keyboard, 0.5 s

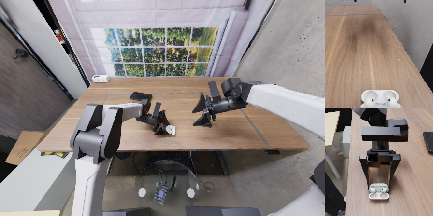R 154 394 305, -87 49 13, 14 0 99, 74. L 27 527 323, 93 32 -15, -15 -2 -99, 58. Camera 547, -1 72 69, 100 1 0

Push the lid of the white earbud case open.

L> d1 x41
